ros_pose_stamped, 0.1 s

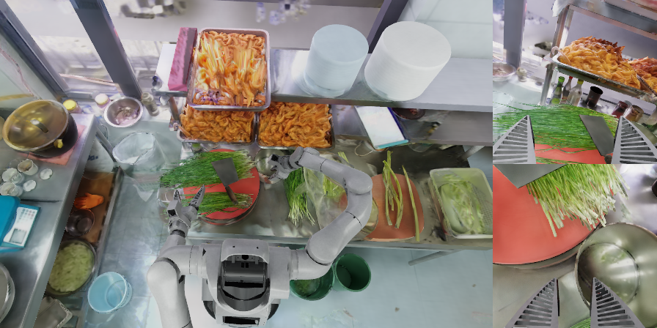R 552 -136 158, 16 33 -93, 96 -28 7, 47. L 355 251 371, 93 -3 -38, 9 -95 30, 119. Camera -145 6 1602, 46 0 -89, 4 -100 2
right_pose: {position: {x: 0.5517, y: -0.1361, z: 0.1577}, orientation: {x: -0.783, y: -0.593, z: -0.168, w: 0.084}}
right_gripper: {position: 0.0467}
left_pose: {position: {x: 0.3550, y: 0.2510, z: 0.3708}, orientation: {x: 0.820, y: 0.122, z: 0.550, w: 0.099}}
left_gripper: {position: 0.1188}

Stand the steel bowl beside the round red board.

right_pose: {position: {x: 0.5536, y: -0.1332, z: 0.1516}, orientation: {x: -0.784, y: -0.592, z: -0.169, w: 0.085}}
right_gripper: {position: 0.0483}
